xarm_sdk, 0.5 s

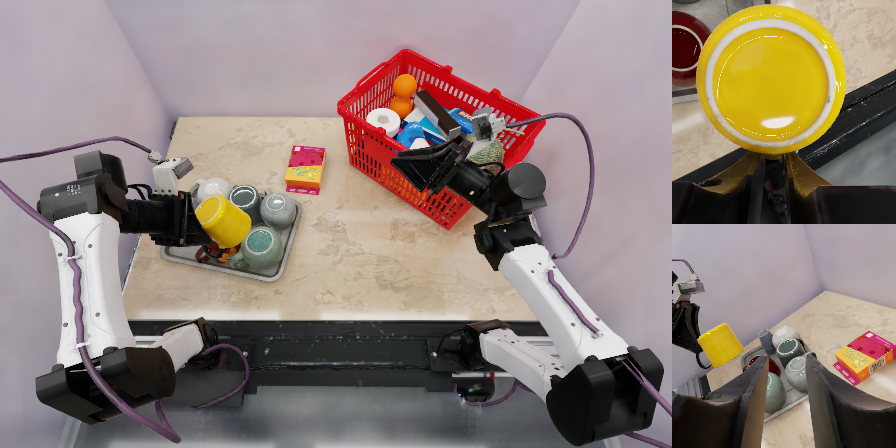R 296 -113 372, 57 80 19, 79 -48 -38, 31. L 192 276 250, 39 -50 -77, -29 -86 42, 14. Camera -108 11 855, 48 0 -88, 0 -100 0
right.set_servo_cartesian([296.5, -112.8, 372.2, -63.5, -64.8, -60.0])
right.set_gripper_position(301)
left.set_servo_cartesian([192.4, 276.2, 249.5, 151.4, -28.8, -3.8])
left.set_gripper_position(141)

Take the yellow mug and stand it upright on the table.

right.set_servo_cartesian([271.0, -87.7, 321.9, -59.6, -66.4, -53.3])
right.set_gripper_position(291)
left.set_servo_cartesian([193.4, 187.6, 294.0, 124.3, -20.0, 15.1])
left.set_gripper_position(0)
